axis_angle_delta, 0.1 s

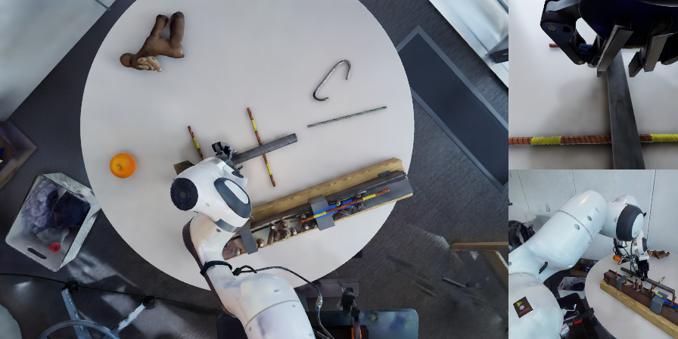R 643 299 26, 11 -26 -96, -93 -37 -1, 47. Camera 757 231 1100, -13 1 -99, 1 -100 -1

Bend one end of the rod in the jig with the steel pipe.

position: 0.0 0.0 0.0; gripper: 0.6
